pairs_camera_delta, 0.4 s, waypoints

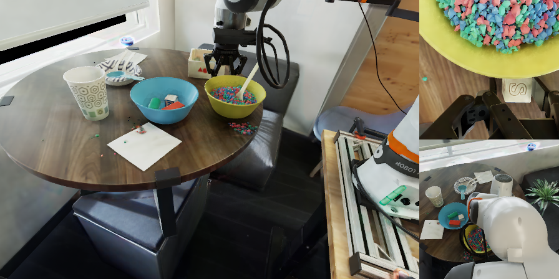R 43 -189 731, -7 82 57, -98 4 -17, 46. Camera 359, 9 -75 -65

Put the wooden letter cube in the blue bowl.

position x=-4 y=+3 z=+5 grip=-4
